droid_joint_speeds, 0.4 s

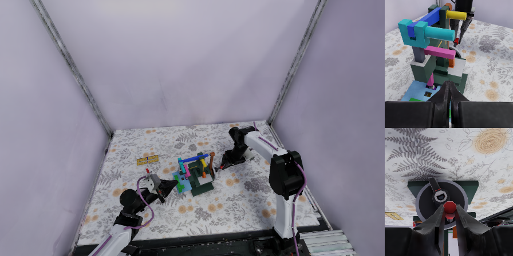R joints 12 118 98 -70 -15 88, 365 -143 92, -6 25 -97, -97 -25 -1, 15. L joints -17 55 14 47 42 -5, 247 110 198, 51 -86 7, -86 -51 1, 0. Camera -95 53 879, 70 -5 -72, -9 -100 -2

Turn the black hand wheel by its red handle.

[0.00, 0.05, 0.08, -0.05, 0.02, 0.00, 0.89, 0.00, 0.00, 0.00, 0.00, 0.00, 0.00, 1.00]
